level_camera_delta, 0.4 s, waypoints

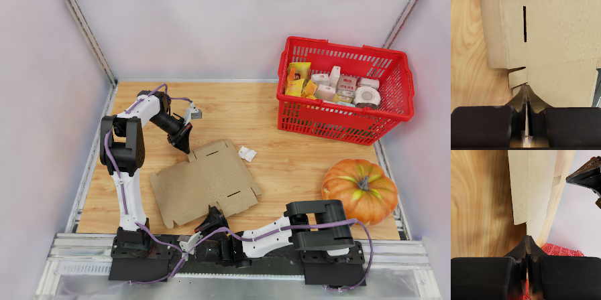R -55 892 279, -45 48 75, -20 -88 43, 1. L -154 885 514, 66 73 -18, 36 -52 -78, 0. Camera 952, -1 87 50, 100 2 0

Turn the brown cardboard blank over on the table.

R500500500500500500499 L502523505516501516500
